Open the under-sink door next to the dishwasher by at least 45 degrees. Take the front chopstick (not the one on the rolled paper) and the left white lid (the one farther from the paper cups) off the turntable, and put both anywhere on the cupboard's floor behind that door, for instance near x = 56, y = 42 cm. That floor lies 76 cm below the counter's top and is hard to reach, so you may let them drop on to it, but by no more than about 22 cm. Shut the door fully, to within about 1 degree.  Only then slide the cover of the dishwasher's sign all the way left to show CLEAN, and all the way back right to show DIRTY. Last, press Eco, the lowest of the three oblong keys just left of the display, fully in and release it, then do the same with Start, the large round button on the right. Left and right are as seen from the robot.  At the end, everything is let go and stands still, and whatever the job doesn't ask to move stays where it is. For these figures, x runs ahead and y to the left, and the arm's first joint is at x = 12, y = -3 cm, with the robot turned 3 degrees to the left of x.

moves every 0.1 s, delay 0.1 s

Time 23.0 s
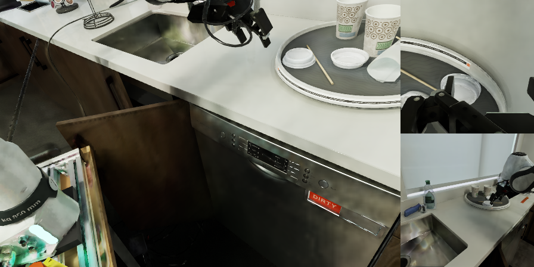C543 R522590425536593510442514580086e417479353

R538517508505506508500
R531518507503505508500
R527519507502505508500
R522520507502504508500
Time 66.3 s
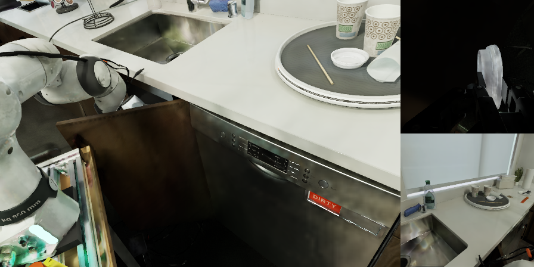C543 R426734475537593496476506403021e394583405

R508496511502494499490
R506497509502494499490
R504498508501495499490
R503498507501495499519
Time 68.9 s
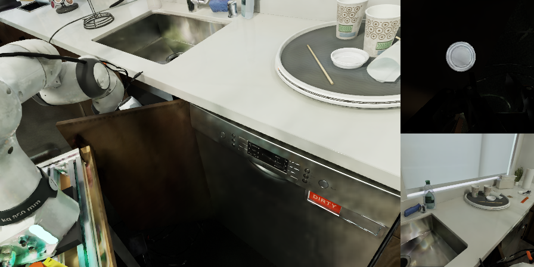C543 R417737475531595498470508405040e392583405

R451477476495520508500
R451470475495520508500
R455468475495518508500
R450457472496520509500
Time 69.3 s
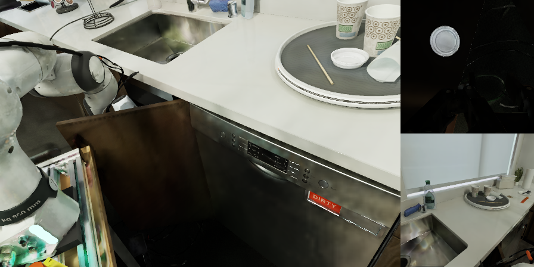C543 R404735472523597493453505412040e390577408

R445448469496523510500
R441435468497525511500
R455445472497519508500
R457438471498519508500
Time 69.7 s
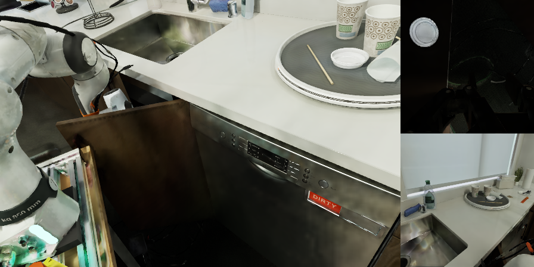C543 R391725468513599489436499423040e389564411

R460432470499521508500
R458423468499524510500
R468436472499518508500
R472429471499518508500
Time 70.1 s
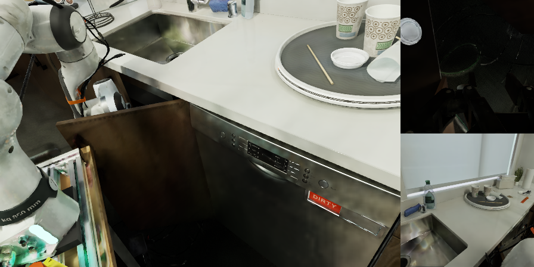C543 R381713465505599488424496435040e388550413

R474424471499521508500
R476416469500524509500
R483431472499518507500
R486427471500519507500
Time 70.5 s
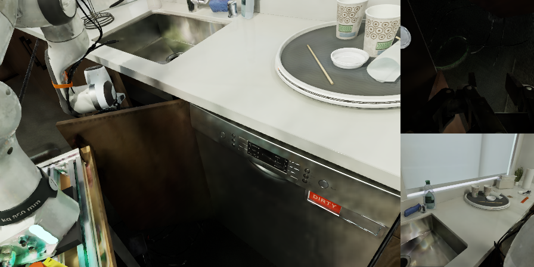C543 R374693462495599490412490454040e391532411

R491447474499514505500
R492462477499509504500
R493476480499505503500
R493485484499503502500
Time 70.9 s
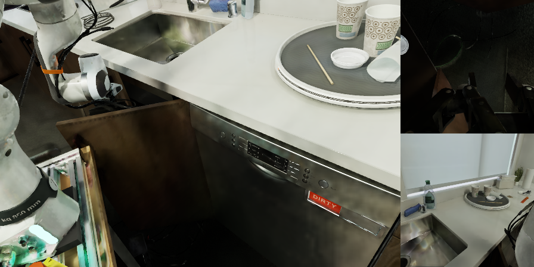C543 R373681459490599491407487465040e394519406

R492489486
R492490488
R494490491
R497491494
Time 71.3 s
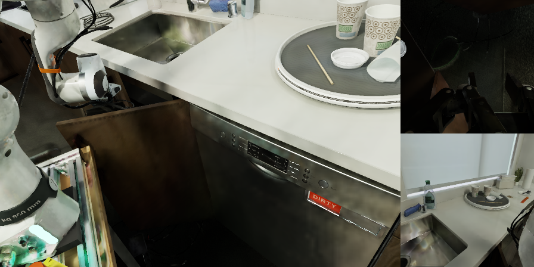C543 R372679456488599491407486466040e395517405

R500494497
R501497499
hold
R500502501
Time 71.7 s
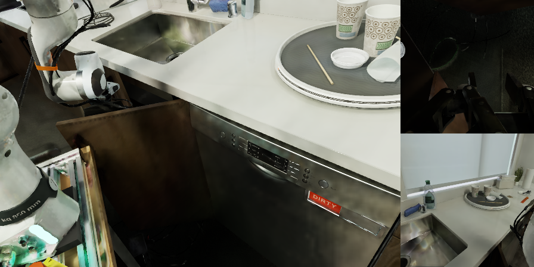C543 R371677455488599490407485467040e395515404

R499503501
R499503501
R499503501
R499503501
R499503501
R500503501
R500503501
R500503502
R500502502
R500501503
R500501503
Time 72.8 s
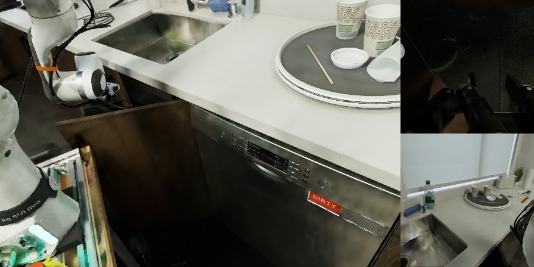C543 R371677454488599490407485467040e395515404

R500501503
hold
R501479497501507502500
R503456492501515503500
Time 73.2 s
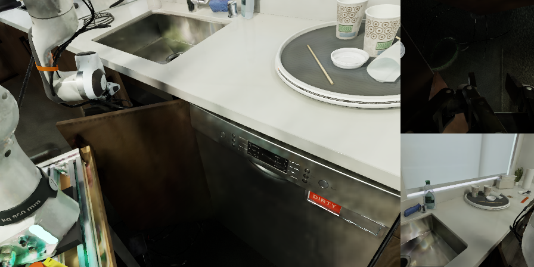C543 R371677455488599491407485468040e395514404

R509437487501522505500
R516423480501526505500
R525420474500528504500
R530422469500528503500
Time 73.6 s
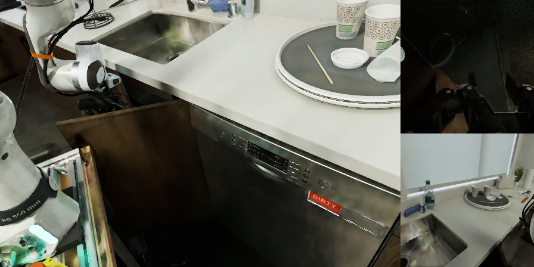C543 R372665456480598496403480487040e400506398

R534428466499528503500
R536433464499528503500
R539439463498528503500
R542443463497527503500
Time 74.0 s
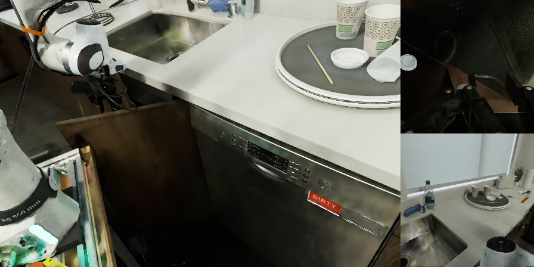C543 R382646453475597504405474515040e405491383

R545448463497527503500
R547451464497526503500
R549455464497526503495
R550458464498525503495
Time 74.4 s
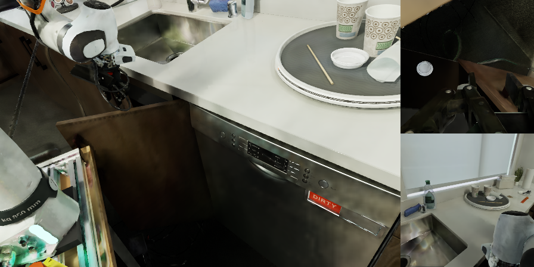C543 R395632448472595511415470543039e406481369

R548463466498523503495
R544467468498521503500
R535474471498517502500
R534477472498517503500
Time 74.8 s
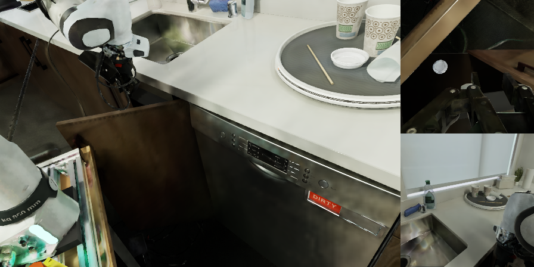C543 R409623443471594518428467561033e402475359

R536479472498518504500
R534481474498517504500
R537481474498518504500
R537481474498519505500
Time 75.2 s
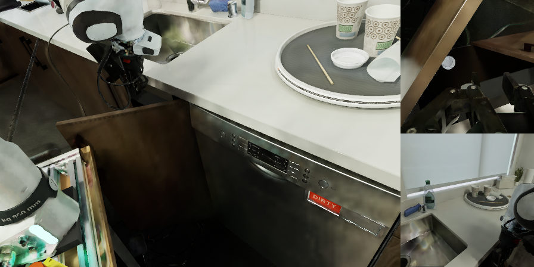C543 R422617439471593523443464574033e399473354

R533483477498518505500
R535483478499519506495
R537483479499519506495
R534484481499518506500
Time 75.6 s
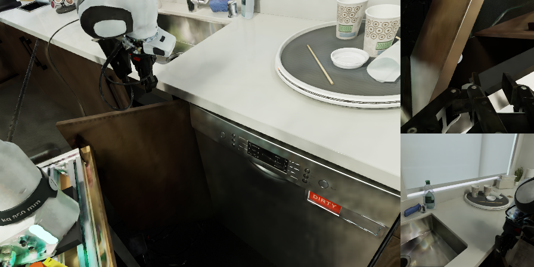C543 R432614434472592527456463582031e398472351

R536484481499519507500
R538484482499520508500
R535485483500518508500
R537486483500519508500
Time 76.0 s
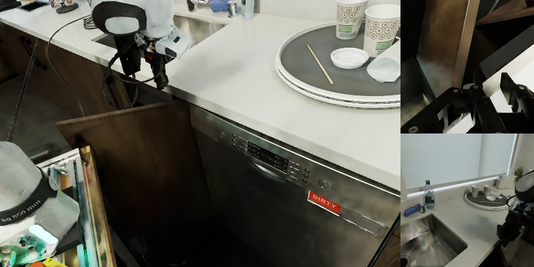C543 R446611429473591533476461589028e400472349

R538488483500519509500
R535490484500518509500
R537491484500518509495
R539492484500519510495
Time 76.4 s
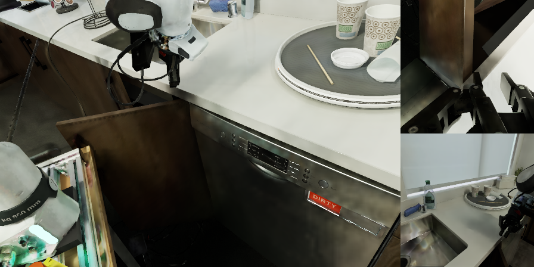C543 R456608426475589537492460591028e402472347

R536494486500518510500
R538494486501519510500
R540494485501519511500
R537495486501518510500
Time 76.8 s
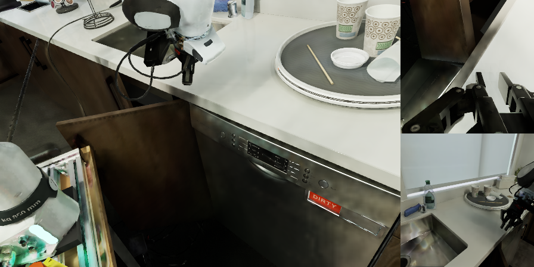C543 R470606421476587543514459590023e407473346

R539495485501518511500
R541495485501519511500
R538495486501517511500
R540495485501518511500
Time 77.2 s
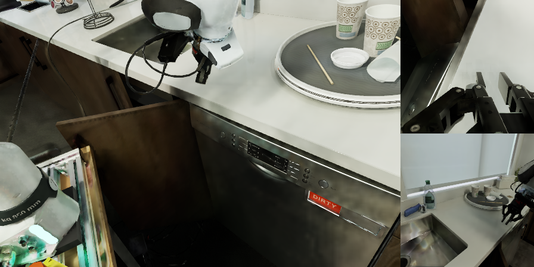C543 R482604417478585548533460586023e412475345

R541495485501518512500
R538496486502517511500
R540496485502518512500
R541496484502519512500
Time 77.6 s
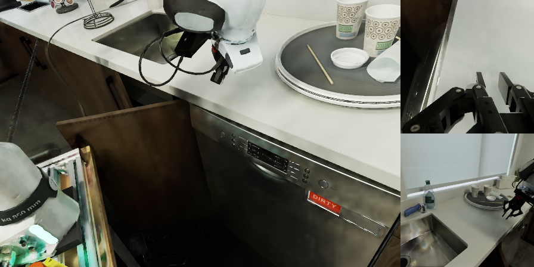C543 R495603413480583552550463578023e418477344

R539496485502517512500
R541496485502517512500
R542496484503518512500
R540497485503517512500
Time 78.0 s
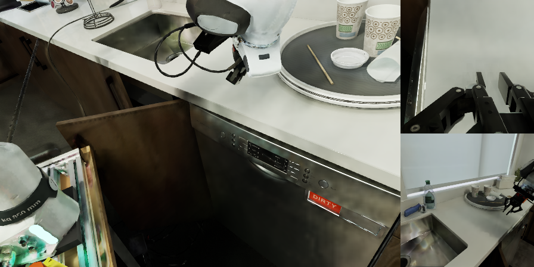C543 R507602408483581557565466568023e425480343

R541497484503517512500
R542497483503518513500
R540497484503517512500
R541496484503517512500
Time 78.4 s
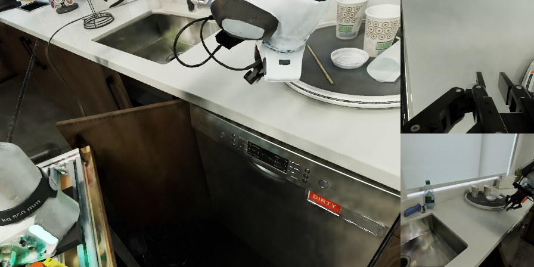C543 R520601404486578561579471554023e431484342

R543496483503517513500
R540496484503516512500
R542496483504517512500
R543497482504518513500
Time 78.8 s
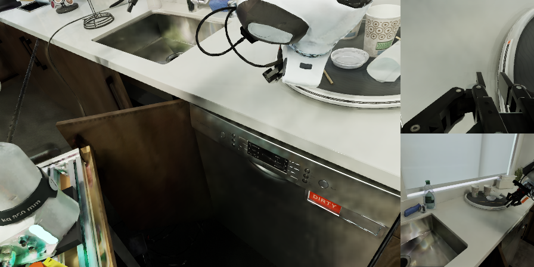C543 R532600400490576565589477540023e437489341

R540497483504517512500
R542496482505517513500
R541496482505516513500
R540496483505515512500
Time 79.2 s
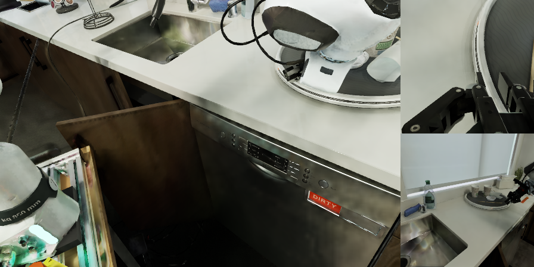C543 R544599395495573569596485523023e443494339

R529498487504511509500
R525498489504509509500
R520498491503508508500
R519497491503508508500
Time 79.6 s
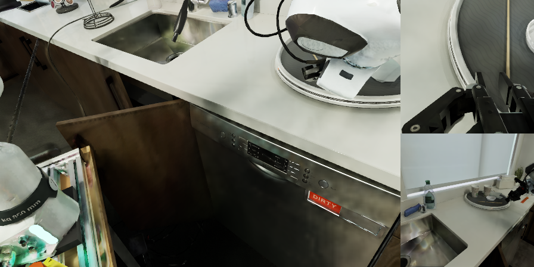C543 R554599392499570571599491511023e447499338

R517497491503507507500
R513497491503506507500
R511497491502505506500
R510497492502505506500
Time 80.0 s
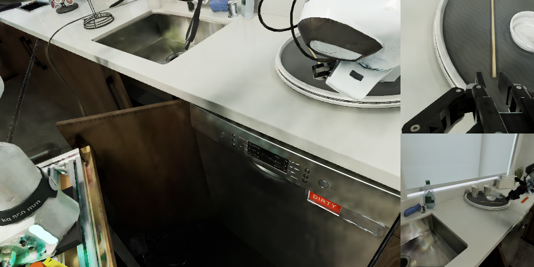C543 R559598390501569573600494505023e450503337

R509497492502505506500
R508497493502504506500
R506498493502504505500
R504498494502503505500
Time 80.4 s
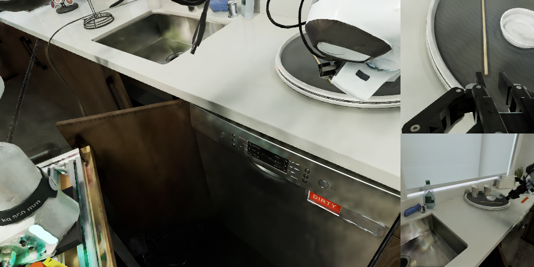C543 R562598389502568573600496501023e451504337

R501499495502502504500
R499499495501501504500
R498498495501501504500
R498498496501500504500
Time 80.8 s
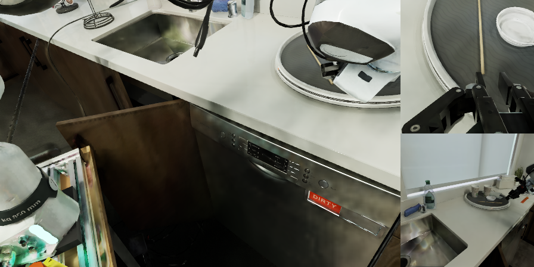C543 R563598389503568573600497499023e452505336

R499498496
R500499497
R500501498
hold
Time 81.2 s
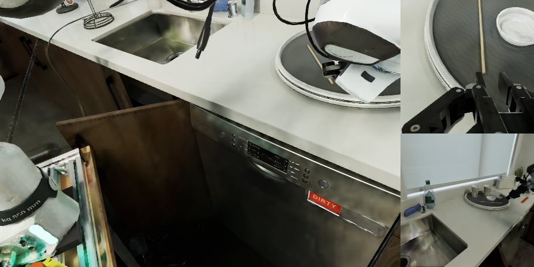C543 R563597388501567574600500499023e452506336

hold
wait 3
R500501515
R500503529
R501503535
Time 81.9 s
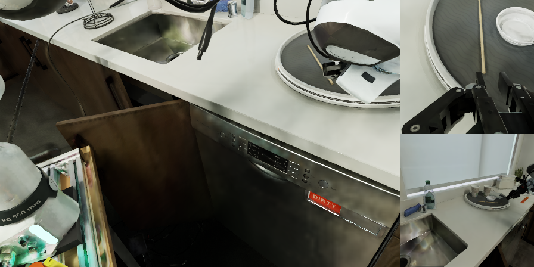C543 R563597388501567574600500499023e452506336

R503510536
R505515530
R506517522499502498500
R507519514499502498500
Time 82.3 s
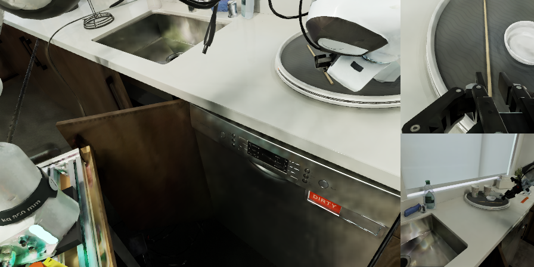C543 R561599399498567574600502501023e453508340

R507517508499502498500
R507513505500502498500
R507511503500502498500
R507510503500502497500
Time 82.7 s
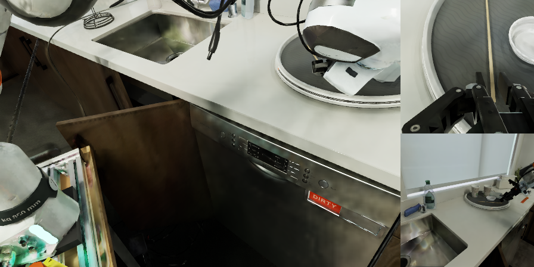C543 R561604401498567574600502501023e454510341

R507509503500502497500
R506509503500502497500
R506508503500502497500
R506508503500502497500
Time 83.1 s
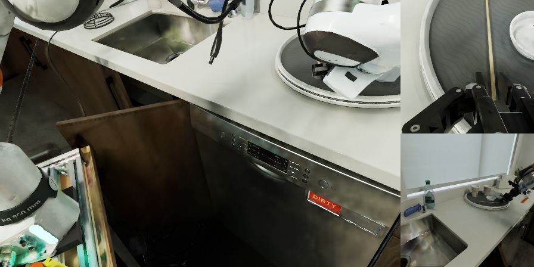C543 R562606401498567574600503500023e455511341

R506507503500501497500
R506507504500501497500
R506505504500501496500
R506504504500501496500
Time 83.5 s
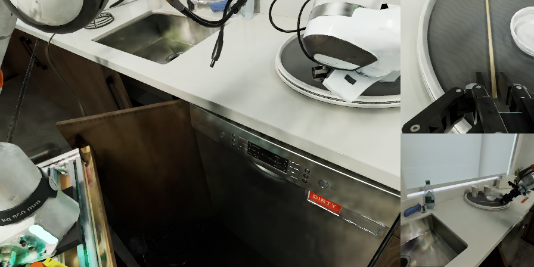C543 R562607401498568574600503500023e455512341

R505503503500501496500
R505502503500501496500
R505502503500501496500
R505502503501501496500
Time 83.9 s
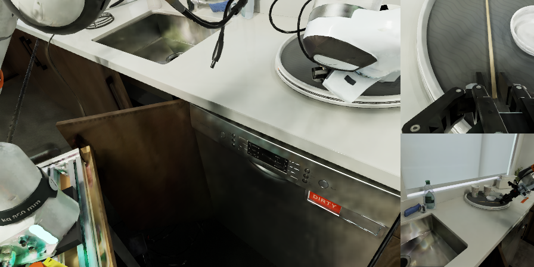C543 R562608401498568574600503500023e455513341

R503502503501501497500
R501501502
R500501501
hold
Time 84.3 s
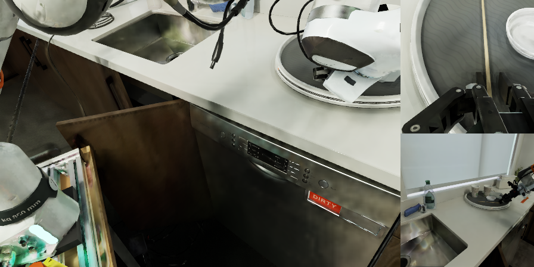C543 R563608402501567574600500499023e455513341

R498501500
R497501499
R497501499
R497501499
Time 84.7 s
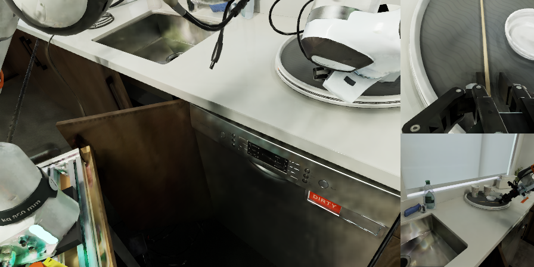C543 R564608402501567574600500499023e455513341

R497501499
R497501499
R498501499
R498501499
R498501498
R498501498
R498501498
